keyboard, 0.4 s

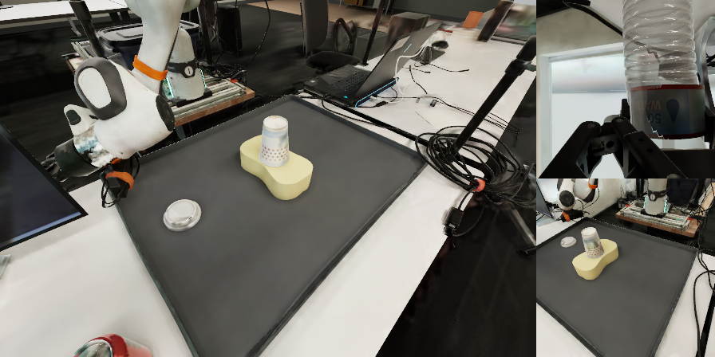R -512 353 317, -89 37 -26, 27 -1 -96, 59. Camera 473, 1 72 70, 100 -1 0

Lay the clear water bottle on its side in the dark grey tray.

> d21 r41 w5 x20
